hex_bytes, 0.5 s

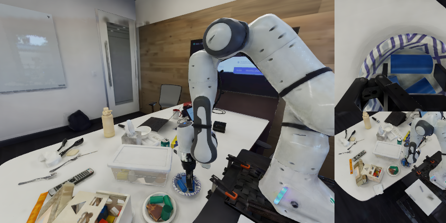R 142 588 550, 17 98 -4, -19 0 -98, 69. Camera 621, 1 32 95, 100 -3 0

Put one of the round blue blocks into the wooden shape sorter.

7FB7FC80D800800800427
